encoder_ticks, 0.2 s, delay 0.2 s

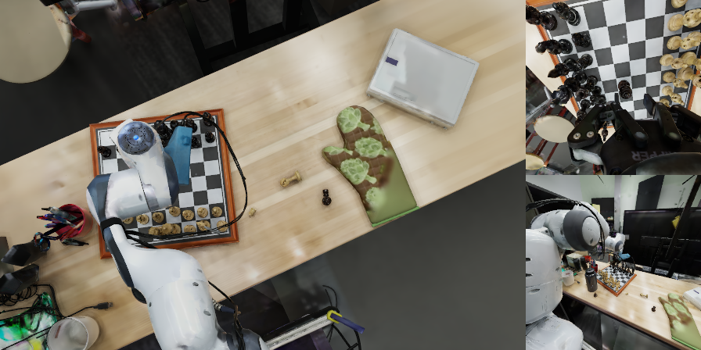R joints 6 16 -9 -104 11 122 -70, 637 3 114, 3 11 -99, -88 48 3, 50. Camera 337 -167 1413, 13 -6 -99, -43 -90 0
2113,2233,1951,866,2174,3435,1252,50

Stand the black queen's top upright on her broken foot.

2098,2235,1961,868,2214,3445,1216,50
